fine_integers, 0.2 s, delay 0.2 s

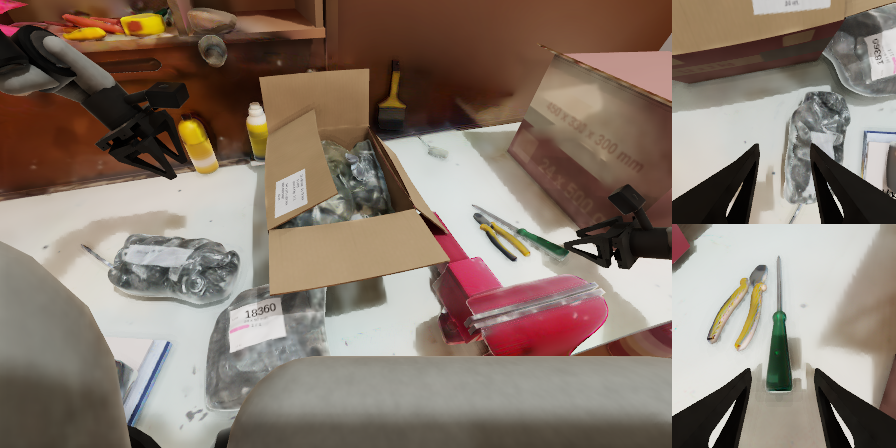R 454 -459 65, 62 44 -65, 59 -81 1, 55. L 469 343 248, 0 -42 -91, -100 0 0, 45. Base. Camera 63 60 517, 70 0 -72, 0 -100 0
45378,-45932,6487,-25170,-8231,-11693,5533,46902,34331,24751,19826,-19851,4377,4500,0,0,0

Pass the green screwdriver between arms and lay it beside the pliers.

42082,-49163,14586,-25403,-8263,-11754,5599,46908,34337,24761,19821,-19869,4368,4514,0,0,7
